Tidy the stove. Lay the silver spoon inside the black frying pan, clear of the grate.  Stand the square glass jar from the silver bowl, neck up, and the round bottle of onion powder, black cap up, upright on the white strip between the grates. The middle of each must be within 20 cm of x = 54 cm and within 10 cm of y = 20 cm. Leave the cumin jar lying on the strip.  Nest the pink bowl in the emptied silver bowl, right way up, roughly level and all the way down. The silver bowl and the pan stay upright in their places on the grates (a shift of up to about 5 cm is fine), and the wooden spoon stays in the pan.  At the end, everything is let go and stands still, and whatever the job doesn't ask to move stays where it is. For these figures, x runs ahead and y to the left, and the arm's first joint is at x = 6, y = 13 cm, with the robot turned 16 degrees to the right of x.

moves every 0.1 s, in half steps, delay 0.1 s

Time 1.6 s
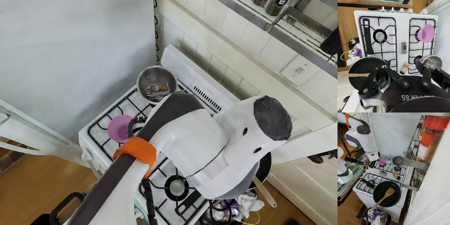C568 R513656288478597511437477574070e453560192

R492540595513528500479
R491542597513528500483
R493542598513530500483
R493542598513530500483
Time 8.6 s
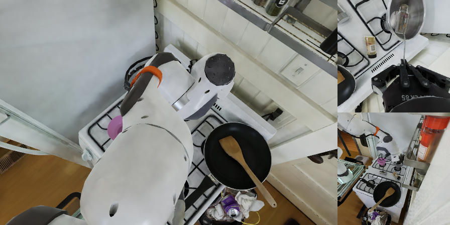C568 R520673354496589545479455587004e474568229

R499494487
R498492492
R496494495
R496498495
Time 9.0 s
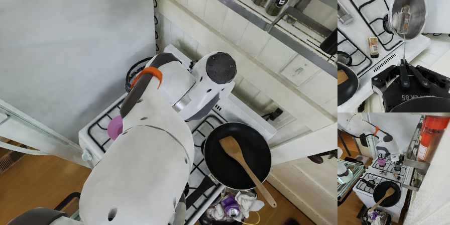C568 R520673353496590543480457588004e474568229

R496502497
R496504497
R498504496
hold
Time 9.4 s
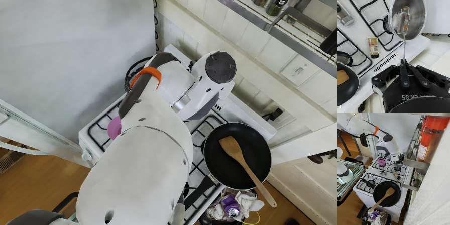C568 R520673352496590543480457588004e474567228

hold
hold
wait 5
R517492481502506504497
R535484457502512510497
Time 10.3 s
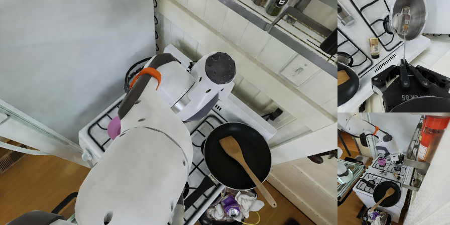C568 R520673352496590543480458588004e473567228

R535482457502512510497
R537490438502516514497
R532500427500516520497
R530508417501518522497
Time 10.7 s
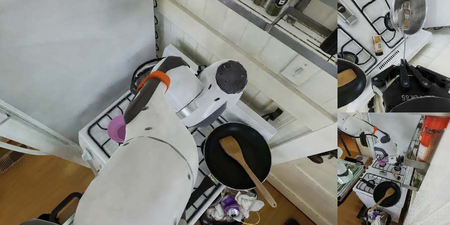C568 R526671346497590544490456589004e473566225

R533514411500522524497
R533516410501524526497
R527514421500522524497
R525514422500522524497
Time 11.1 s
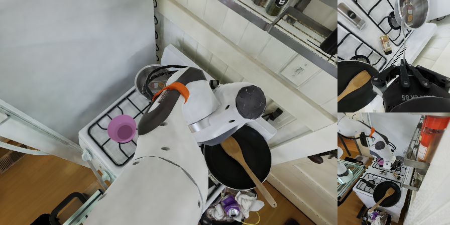C568 R532674333493589545507456589004e473564220

R525516422501526526497
R518512436502522523497
R521514433501526526497
R523516432502530528497
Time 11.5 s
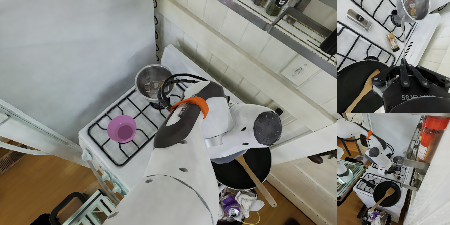C568 R537677322491589545523458588004e473563217

R517512443501526526497
R522514439501528526497
R523514436500532529497
R518510449500528524497
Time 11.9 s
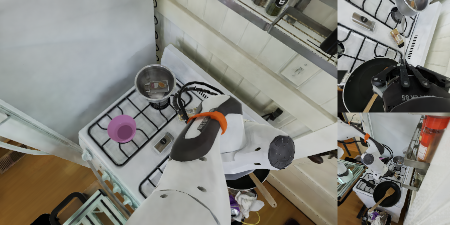C568 R542681312488588546540462583004e474563215

R522512443500530524497
R525514440501532526497
R519512451502528523497
R525514444500530524497
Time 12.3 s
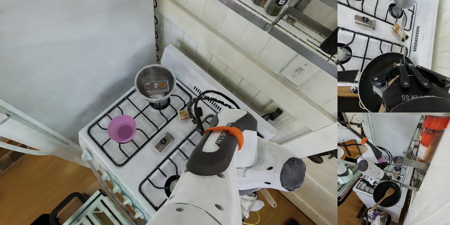C568 R546685302486587547556468576004e475563213

R527518441500532524497
R524516449499528522497
R529520444500530524497
R532526441500532524497
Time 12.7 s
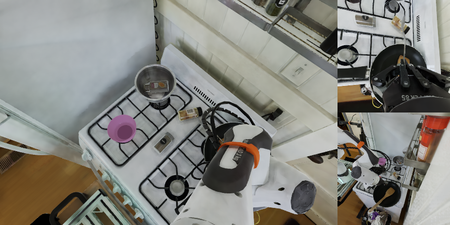C568 R551688292486587547570475567004e477563212

R532528445499530522497
R537536443499530521497
R539542442499530521497
R537542447500526520497
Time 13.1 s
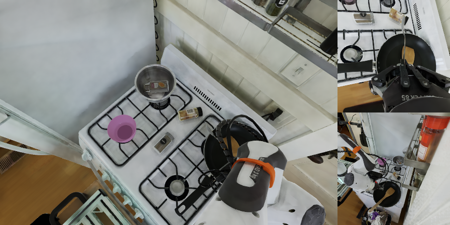C568 R555692281486587548581482556004e479563210

R536546454501522517497
R531546463502518514497
R528542476501516513497
R522540490502510510497
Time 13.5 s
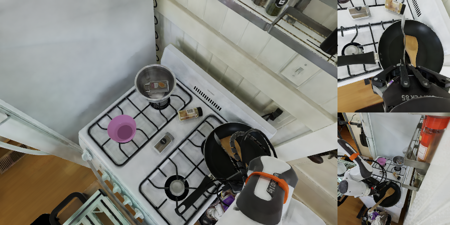C568 R559698272486587548588488546004e482565211

R519538502503506507497
R518534509504504505497
R519526513
R522524514
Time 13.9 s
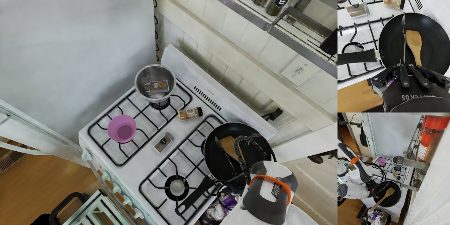C568 R559703270485586548590492542004e485566213

R524524513
R524526513
R526522512
R526522512
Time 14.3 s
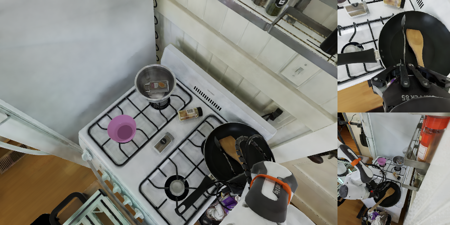C568 R558705270484586549591493542004e487567214

R526524512
R526520512
R526516512
R526512512
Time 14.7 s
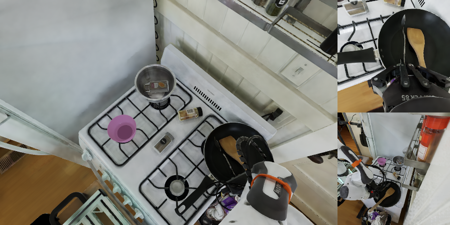C568 R558707270484586549591493542004e488567214

R527510514
R527510514
R524510513
R520510510
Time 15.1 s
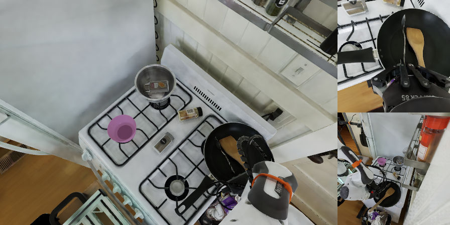C568 R559707271484586549590492542004e489568215

R514510507
R508506503
R503502501
hold
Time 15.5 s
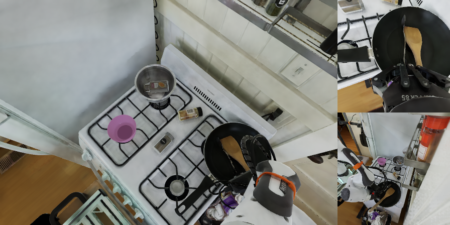C568 R562708272485585550590491542004e491569216

R498494501
R497494499
R497494499
R497496499
R497496499
R497496499
R497496499
R497496499
R497496499500500500525
R497496499500500500525
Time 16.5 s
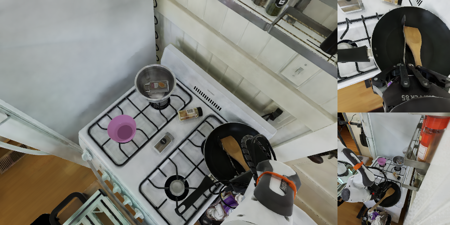C568 R562708272485585550590491542005e491569216

R496496497500500500523
R495498498500500500513
R495484494
R496470491
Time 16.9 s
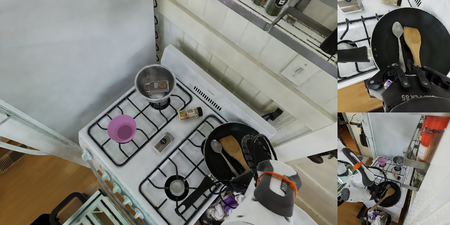C568 R562708272485585550590490542029e491569216

R480458514496494497500
R466452536494490496500
R459458544494488496500
R449466560490486494500
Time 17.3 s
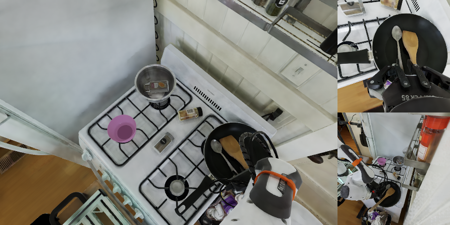C568 R561702275486585550589488545029e487567214

R444474564488484488500
R442478569487482486500
R455486550489486490500
R455486550488484488500
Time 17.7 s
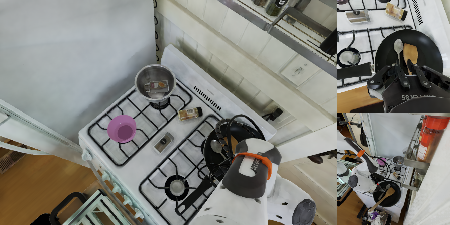C568 R554697286487588546584485553029e482565214

R458486551486482484500
R454486557487478482500
R446484569486476480500
R442484574485474478500
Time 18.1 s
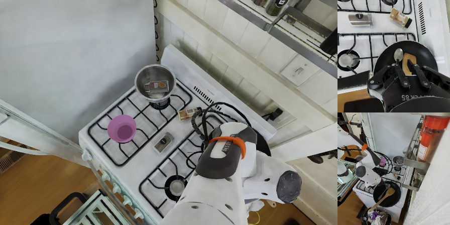C568 R548695294489591541576481562029e478564215

R447486567486476480500
R447488567485476478512
R449488566485474478512
R456490561486476480509
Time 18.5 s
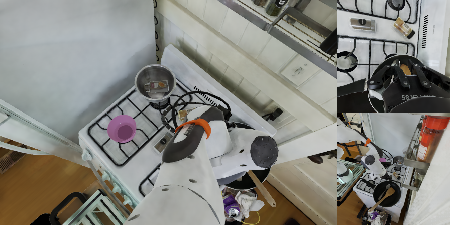C568 R540692305494594534564478573035e474564217

R454490566488476479510
R456490571487474477509
R463492566488476479508
R459494572487476477508
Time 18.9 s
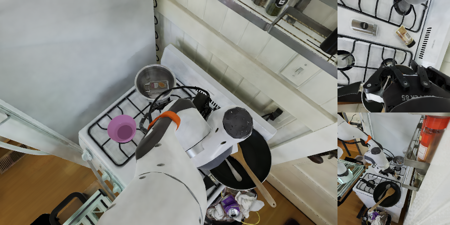C568 R532690314500596527551476583050e472564218

R457496578487474477508
R463500573488478479506
R460504579488476479500
R460508583485476478500
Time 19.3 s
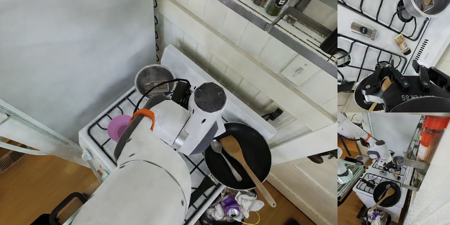C568 R524687323508597523536475590058e470564220

R463512577484478481500
R461514580483478479500
R458514580481476478500
R461512576482478480500
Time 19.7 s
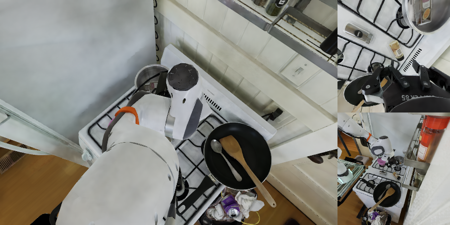C568 R516686333516596521521476595058e469565224

R456512580482478480500
R457514582481480478500
R455514583483480477500
R452518587483480477500
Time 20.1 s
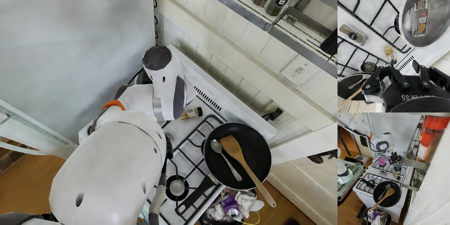C568 R508685343524596518506480598058e468567231

R451520585483482477500
R458522580483484479500
R474520563486490484500
R482522555489494485500
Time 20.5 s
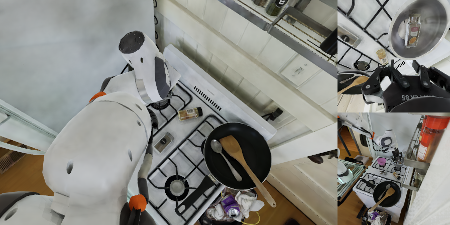C568 R499685354530594516494486599058e466571238

R487520548490496487500
R487520544490496487500
R486520540490496489500
R489520534492498488500
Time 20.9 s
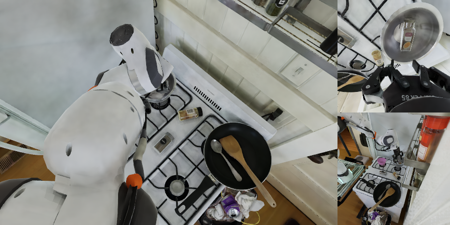C568 R495686359533593515489488599058e465573242

R494520529493500490500
R496522524493500490500
R498522523493500490500
R497522521493500490500
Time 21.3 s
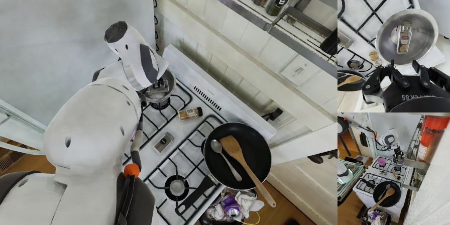C568 R492687362534593515487489599058e465575245

R495522522494500492500
R498520519494500492500
R502518514494502492500
R505516511494502492500
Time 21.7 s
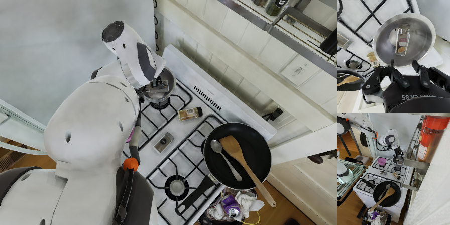C568 R491688364535592515485490598058e464576247

R507514510495502494500
R507514510495502494500
R506514508495504494500
R504514509495502494500
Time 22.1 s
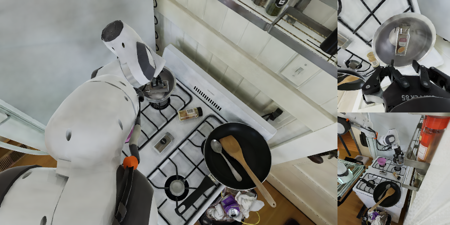C568 R491688364536592514485491599058e464577247

R503510507
R503506505
R505500502
R504496500
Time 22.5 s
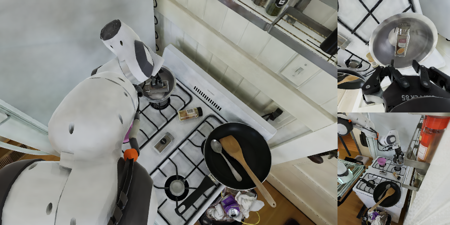C568 R491690366538592512486493599058e464579250

R503494496
R500496496
R499498494
R497498495
R499498494
R499498494
R499498494
R499498494
R496526495501502497500
R492554497502502495500
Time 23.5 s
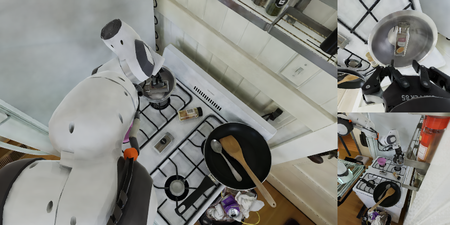C568 R492690366539591512486493599058e464579250

R487576500502502495500
R482590504503502496500
R481586511
R484576514
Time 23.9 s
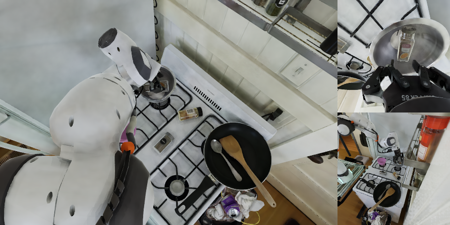C568 R490698364542590510487495599058e462581253

R487558515
R490546516505498502500
R492530517505498502500
R495520518505498502500
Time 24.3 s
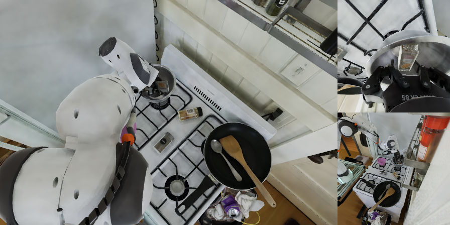C568 R489706363543590509487496599058e462584256

R495514518506500504500
R497512517506500504500
R497512517506500504460
R495514518506498504460
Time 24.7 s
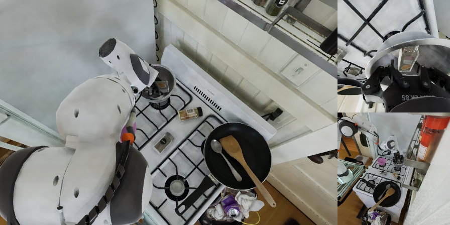C568 R489706363543590510487495599057e462584256

R496514515505498502460
R498512510503500501460
R499512507501500502460
R498512505501500502460
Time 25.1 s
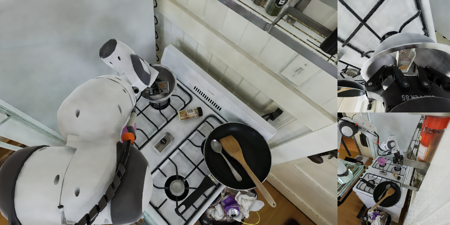C568 R488707365542590512487493599042e462585256

R498496505500500500460
R497482504
R499452503
R498422501
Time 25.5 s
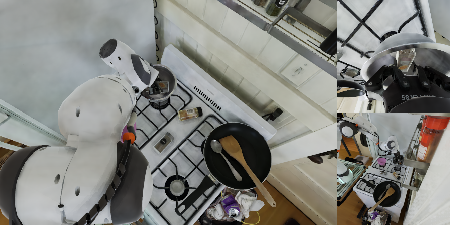C568 R488707365542590512487493599042e462585256

R497384499
R498352490
R497372479494500501490
R494404474492500502490
